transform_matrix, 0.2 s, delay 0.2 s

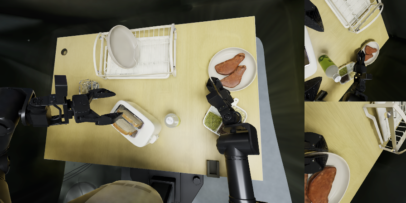R 510 -297 28, 81 23 -54, 47 -81 36, 6. L 360 57 297, 19 -74 -65, -77 -52 36, 92. Camera 300 -199 852, 12 24 -97, 3 -97 -23
right matrix: 0.348 0.469 0.811 0.510 0.545 -0.806 0.232 -0.297 0.763 0.361 -0.536 0.028; gripper: 0.006
left matrix: 0.608 -0.770 0.195 0.360 -0.429 -0.525 -0.735 0.057 0.668 0.363 -0.649 0.297; gripper: 0.092

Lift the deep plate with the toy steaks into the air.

right matrix: 0.342 0.466 0.816 0.511 0.546 -0.805 0.231 -0.298 0.764 0.367 -0.530 0.062; gripper: 0.000
left matrix: 0.607 -0.770 0.195 0.360 -0.429 -0.525 -0.735 0.057 0.669 0.362 -0.649 0.297
